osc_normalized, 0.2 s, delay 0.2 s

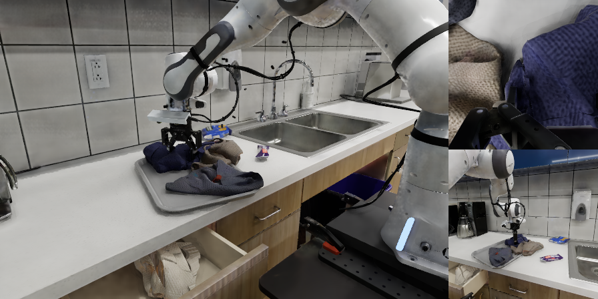R 701 112 35, -1 0 -100, 88 47 -1, 76. Camera -122 649 397, 71 -63 -32, -67 -75 0

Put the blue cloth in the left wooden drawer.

[-0.005, -0.004, -0.006, 0.000, -0.004, 0.007, 0.65]
